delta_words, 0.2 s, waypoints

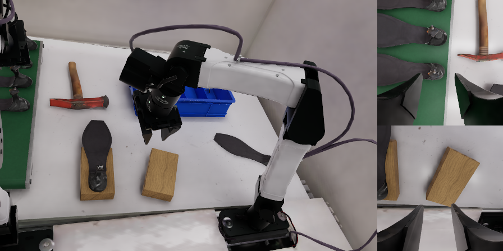R 88 556 494, -2 95 32, 92 -11 38, 40. L -275 529 606, -14 67 73, 94 -15 31, 46. Camera 715, 22 69 69, 95 -30 0

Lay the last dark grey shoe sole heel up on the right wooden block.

R right 47 up 11 away 24 tipnear 1 ccw 10 tipleft 1 open 1 L down 1 cw 1 open 1
